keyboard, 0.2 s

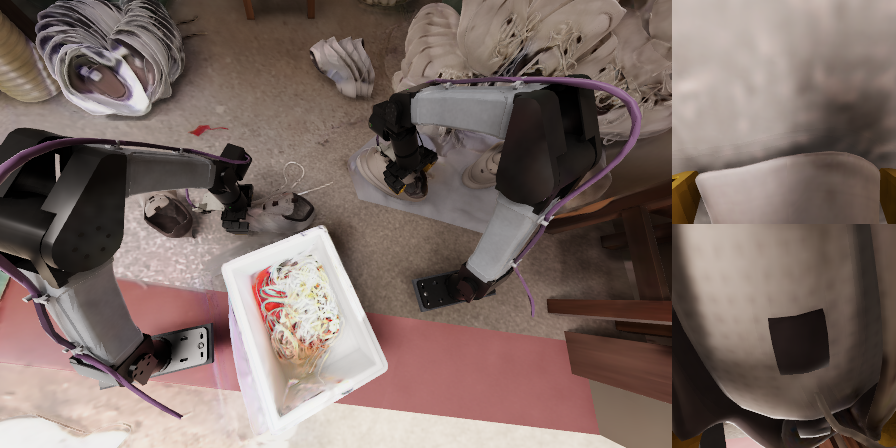R 271 531 319, 49 87 -9, 73 -35 58, 80. L -217 651 237, 1 100 -2, -2 2 100, 86. Camera 669, 9 95 31, 100 -10 0

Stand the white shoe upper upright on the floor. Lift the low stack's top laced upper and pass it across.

R> x7 L> x6
